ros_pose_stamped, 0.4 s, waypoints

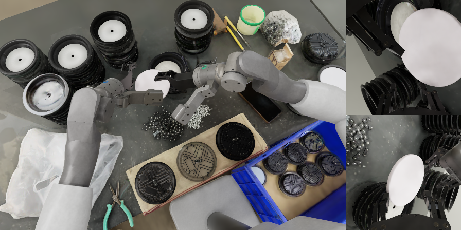R 574 55 150, 49 55 -68, 46 49 74, 63. L 655 133 149, 57 -48 -67, -51 44 -74, 44. Camera 267 159 790, 30 -12 -95, -41 -91 -1
right_pose: {position: {x: 0.5739, y: 0.0548, z: 0.1497}, orientation: {x: 0.334, y: 0.852, z: 0.377, w: 0.140}}
right_gripper: {position: 0.0628}
left_pose: {position: {x: 0.6546, y: 0.1332, z: 0.1487}, orientation: {x: -0.383, y: 0.830, z: -0.367, w: 0.172}}
left_gripper: {position: 0.0436}

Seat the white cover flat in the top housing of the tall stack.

right_pose: {position: {x: 0.5778, y: 0.0344, z: 0.1537}, orientation: {x: 0.330, y: 0.852, z: 0.379, w: 0.147}}
right_gripper: {position: 0.0623}
left_pose: {position: {x: 0.6553, y: 0.1064, z: 0.1497}, orientation: {x: -0.380, y: 0.831, z: -0.370, w: 0.167}}
